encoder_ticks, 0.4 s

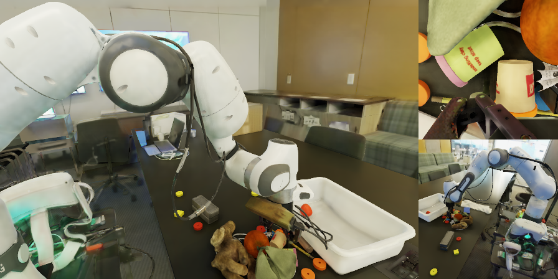R joints -13 59 12 -90 -20 148 -9, 673 -20 21, 1 0 -100, -33 94 0, 59. Camera 262 -432 552, 39 87 -30, 91 -42 -6
1900,2716,2182,1021,1816,3735,1945,59

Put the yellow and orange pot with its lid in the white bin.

1900,2716,2181,1021,1816,3735,1945,19
